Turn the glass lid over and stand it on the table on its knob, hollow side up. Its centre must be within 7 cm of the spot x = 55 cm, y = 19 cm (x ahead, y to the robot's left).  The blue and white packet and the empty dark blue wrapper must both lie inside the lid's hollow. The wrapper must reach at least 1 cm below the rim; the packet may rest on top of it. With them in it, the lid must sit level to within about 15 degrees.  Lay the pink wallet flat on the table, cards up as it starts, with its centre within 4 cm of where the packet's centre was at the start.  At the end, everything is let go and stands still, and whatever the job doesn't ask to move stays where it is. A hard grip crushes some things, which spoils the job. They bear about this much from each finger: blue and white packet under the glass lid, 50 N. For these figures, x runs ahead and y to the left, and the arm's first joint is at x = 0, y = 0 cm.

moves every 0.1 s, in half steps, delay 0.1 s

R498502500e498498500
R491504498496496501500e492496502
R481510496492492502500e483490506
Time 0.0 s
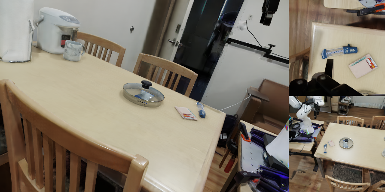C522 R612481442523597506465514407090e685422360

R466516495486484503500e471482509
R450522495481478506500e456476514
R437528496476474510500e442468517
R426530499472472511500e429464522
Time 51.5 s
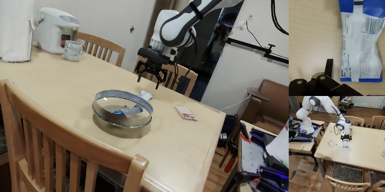C522 R526578471500600501405500533090e599437417

R501496496
R503496497
R504496499
R504496499
R504496499
R503496497
R503496497
R503496497
R503496497
R503496497
R503496497
R503498497
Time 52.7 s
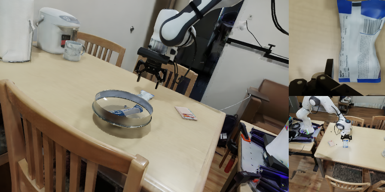C522 R525578470500600501405500533090e599437417

R505500497
R505500497
R505500497
hold
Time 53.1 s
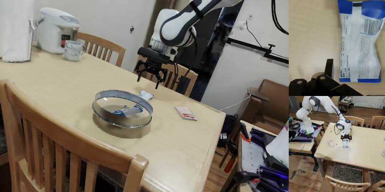C522 R526578470500600500405500533090e599437417

hold
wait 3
R500506500
R500512500
R500530500
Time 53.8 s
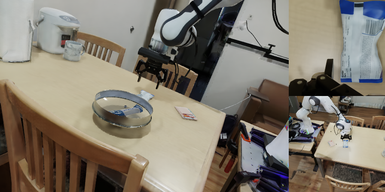C522 R526578470500600500405500533090e599437417

R498544500
R495560503
R491572506
R490574509
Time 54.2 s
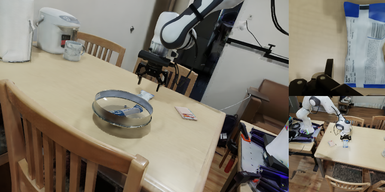C522 R528584468501600499406501533090e598439418

R488572511
R485556514
R483544516
R481530517
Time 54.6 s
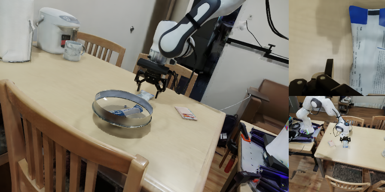C522 R528590468501600499406501533090e596442419

R482522519
R482518519
R481518517
R481518517
R483518516
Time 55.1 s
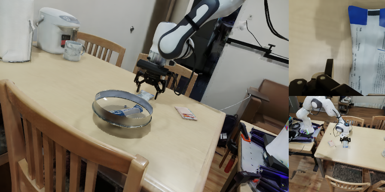C522 R528590468500600499406501533090e595443420

R485518514
R490514509
R493508504
hold
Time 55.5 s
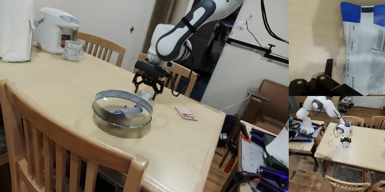C522 R526593470500600500405500533090e594445420

hold
R502494500
R504496499
R504496499
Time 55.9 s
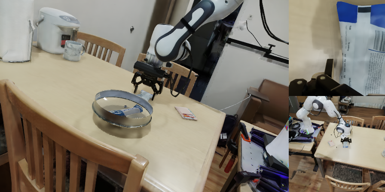C522 R525593470500600501405500533090e593446420

R503496497
R503496497
R503496497
R503496497
R503496497
R503496497
R503496497
R503496497
R503496497
R503496497
R505498497
R505498497498500498465
R503500497498500498465
R503500497498500498468
R502500500500500500478
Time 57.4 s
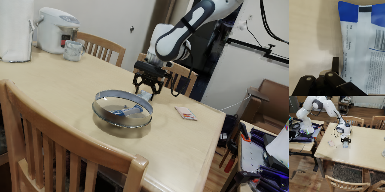C522 R526592470500600500405500533069e593446420

R500502500500500500486
R500502500500500500486
R498502500500500500486
hold
